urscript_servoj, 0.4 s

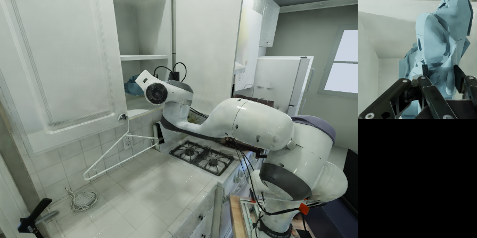R joints -96 -43 62 -110 -34 146 -16, 585 -256 599, 31 -94 -15, -5 14 -99, 36. Camera 329 567 777, 15 -91 -38, -99 -16 0
servoj([-1.6745, -0.7552, 1.0859, -1.9163, -0.5910, 2.5460, -0.2814])
rq_move(149)

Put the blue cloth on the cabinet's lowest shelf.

servoj([-1.8017, -0.5817, 1.1953, -1.8653, -0.6641, 2.8000, -0.3105])
rq_move(249)
